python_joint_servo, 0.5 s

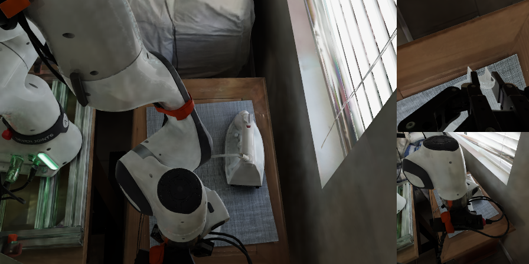R joints -20 16 -18 -150 15 166 -119, 310 -286 134, -3 -2 -100, -93 37 2, 21. Camera 331 -498 1036, 3 49 -87, 100 -7 0
arm.servo_j([-0.354, 0.282, -0.312, -2.626, 0.261, 2.900, -2.085])
arm.gripper.move(0.021)

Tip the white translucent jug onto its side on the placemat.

arm.servo_j([-0.181, -0.216, -0.482, -2.752, -0.538, 2.549, -1.298])
arm.gripper.move(0.000)
